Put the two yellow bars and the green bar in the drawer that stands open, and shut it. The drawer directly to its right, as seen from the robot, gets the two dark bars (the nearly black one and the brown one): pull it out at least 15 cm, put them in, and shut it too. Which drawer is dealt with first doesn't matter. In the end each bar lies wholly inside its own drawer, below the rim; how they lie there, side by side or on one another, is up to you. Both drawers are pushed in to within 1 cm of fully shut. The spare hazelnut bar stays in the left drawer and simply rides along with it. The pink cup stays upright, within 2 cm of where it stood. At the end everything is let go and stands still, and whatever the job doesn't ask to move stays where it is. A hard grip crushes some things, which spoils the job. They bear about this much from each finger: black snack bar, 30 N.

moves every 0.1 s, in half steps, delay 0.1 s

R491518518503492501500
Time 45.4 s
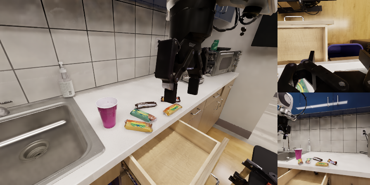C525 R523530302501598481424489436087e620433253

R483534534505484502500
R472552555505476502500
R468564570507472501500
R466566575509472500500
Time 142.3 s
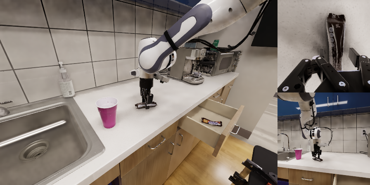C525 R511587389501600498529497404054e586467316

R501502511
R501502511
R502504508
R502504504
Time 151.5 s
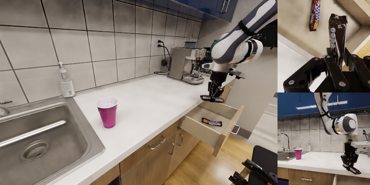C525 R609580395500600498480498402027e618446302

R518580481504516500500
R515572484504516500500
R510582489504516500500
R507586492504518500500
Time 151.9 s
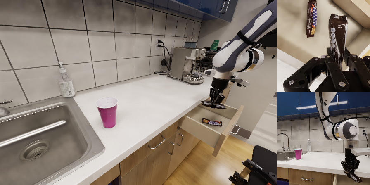C525 R611590393499600498476498403027e618449306

R506594495504520498500
R505576496504516498500
R504578498504514498500
R500582504504510498500
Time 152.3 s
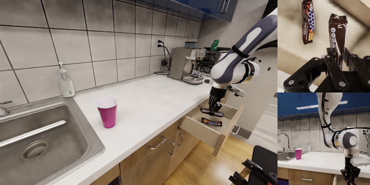C525 R611603392499600498470498405027e618454313

R500588509504510498500
R500576509504508498500
R502572510505508497500
R502562510505506497500
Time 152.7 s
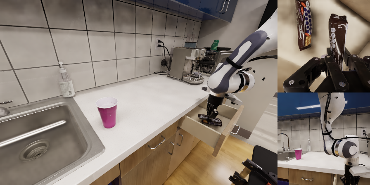C525 R611615392499600498468497405027e618461319

R502554510505506497500
R502546508505506497500
R503538507505506496500
R503526507503506497500
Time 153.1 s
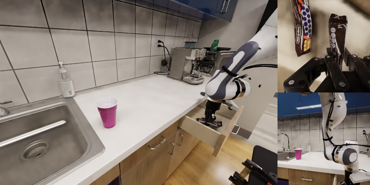C525 R610622393499600498468498405027e617466324

R503522507503504497500
R504518505505504497500
R506520504505504497500
R505520502505504497500
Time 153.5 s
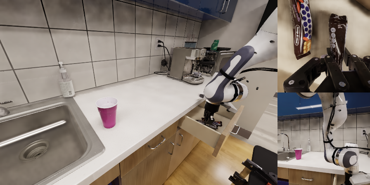C525 R610625393499600498468498405027e617469326

R505518502504504498500
R505514502503504497500
R506510504503504497500
R505506502505504497526
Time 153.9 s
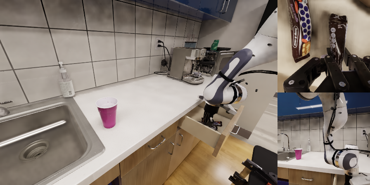C525 R610627393499600498468498405027e617470327

R505504502505504497526
R504502500505504497524
R506502499503504497515
R506502499503504497505
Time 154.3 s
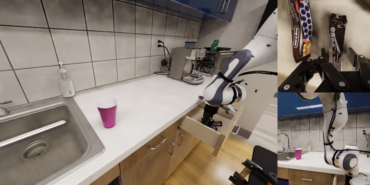C525 R610628394499600499467498405054e617471327

R505502497
R503502497
R502500495
R502498495
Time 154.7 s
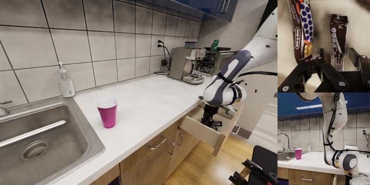C525 R611628394500600500466500406053e616471327

R502498495
R503496497
R501496497
R501496497
